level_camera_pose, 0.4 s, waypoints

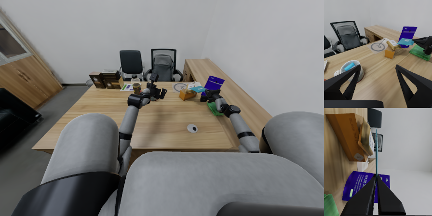R 354 413 594, -28 9 96, -3 -100 9, 3. L -5 359 532, 55 28 78, 82 0 -58, 89. Base. Camera 553, 1 72 69, 100 -1 0
R589603398472509596497400509003 L499590383555528578582500442089 B500500500

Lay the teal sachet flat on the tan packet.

R581605412477508597498400508000 L499590383555528578582500442090
